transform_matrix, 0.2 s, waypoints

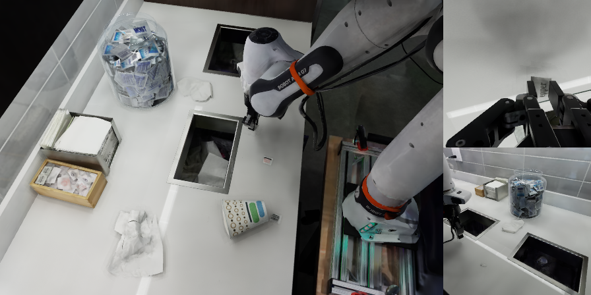R 381 -165 44, -1 0 -100, 22 97 -1, 21. Camera 320 493 905, 13 -53 -84, -97 -24 0
matrix: -0.974 0.225 -0.012 0.381 0.225 0.974 -0.003 -0.165 0.011 -0.006 -1.000 0.044; gripper: 0.021

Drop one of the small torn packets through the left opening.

matrix: -0.976 0.218 -0.004 0.431 0.219 0.976 -0.001 -0.142 0.004 -0.002 -1.000 0.042; gripper: 0.000
